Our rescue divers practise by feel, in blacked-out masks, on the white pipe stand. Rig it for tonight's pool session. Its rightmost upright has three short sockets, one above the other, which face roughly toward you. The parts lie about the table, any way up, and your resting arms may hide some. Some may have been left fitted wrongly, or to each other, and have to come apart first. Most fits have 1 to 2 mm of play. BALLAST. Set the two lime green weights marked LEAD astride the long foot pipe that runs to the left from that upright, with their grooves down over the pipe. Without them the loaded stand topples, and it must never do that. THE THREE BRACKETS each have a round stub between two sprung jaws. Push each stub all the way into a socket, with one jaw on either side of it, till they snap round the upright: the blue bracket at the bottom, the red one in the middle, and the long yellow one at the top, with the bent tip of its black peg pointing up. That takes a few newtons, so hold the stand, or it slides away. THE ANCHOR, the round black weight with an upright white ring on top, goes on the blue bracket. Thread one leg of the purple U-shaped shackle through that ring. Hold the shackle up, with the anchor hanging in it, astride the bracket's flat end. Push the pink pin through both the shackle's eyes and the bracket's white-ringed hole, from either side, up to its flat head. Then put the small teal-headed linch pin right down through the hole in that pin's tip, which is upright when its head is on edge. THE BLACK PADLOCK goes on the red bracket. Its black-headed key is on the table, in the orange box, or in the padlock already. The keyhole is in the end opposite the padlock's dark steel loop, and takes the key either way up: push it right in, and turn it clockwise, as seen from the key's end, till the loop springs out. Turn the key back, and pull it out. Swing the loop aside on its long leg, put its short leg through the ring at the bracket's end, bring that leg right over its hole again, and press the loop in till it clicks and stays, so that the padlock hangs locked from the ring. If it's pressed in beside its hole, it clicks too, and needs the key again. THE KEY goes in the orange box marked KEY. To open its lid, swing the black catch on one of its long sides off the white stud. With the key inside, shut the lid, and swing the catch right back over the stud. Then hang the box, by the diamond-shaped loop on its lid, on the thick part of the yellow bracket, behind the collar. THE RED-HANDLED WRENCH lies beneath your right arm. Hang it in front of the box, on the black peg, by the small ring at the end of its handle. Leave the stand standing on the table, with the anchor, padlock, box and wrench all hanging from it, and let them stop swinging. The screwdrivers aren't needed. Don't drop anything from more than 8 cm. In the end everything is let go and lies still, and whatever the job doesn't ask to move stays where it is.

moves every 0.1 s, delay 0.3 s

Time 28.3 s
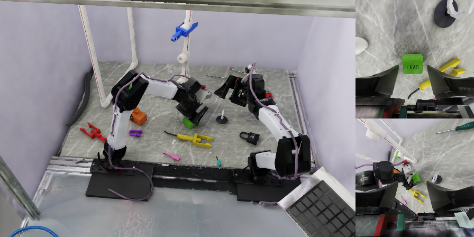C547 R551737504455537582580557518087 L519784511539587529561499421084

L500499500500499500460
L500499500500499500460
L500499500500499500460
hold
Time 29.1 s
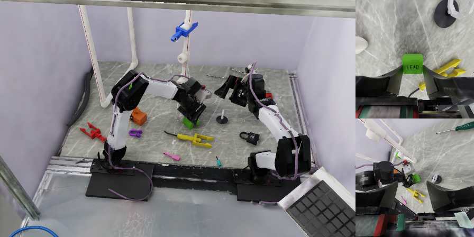C547 R551737504455537582580557518087 L519785511539587529562499422056

L500464501
L492447501501499500490
L487431503
L481426508505497494490
L490429512508498491490
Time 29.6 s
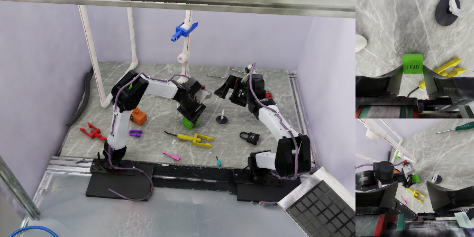C547 R551737504455537582580557518087 L516784509534590526563499422056

L485431516509496489490
L479438515508495490490
L470444514507494491490
L463446513507493492490
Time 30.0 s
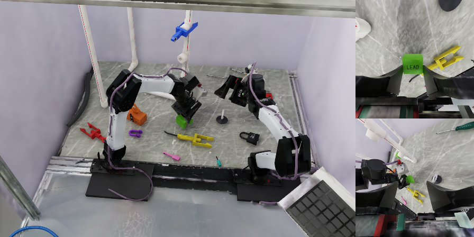C547 R551737504455537582580557518087 L509775507531592525564499424056

L459450512507493492490
L471460508506496493490
L472464512506495494490
L472465516506495494490
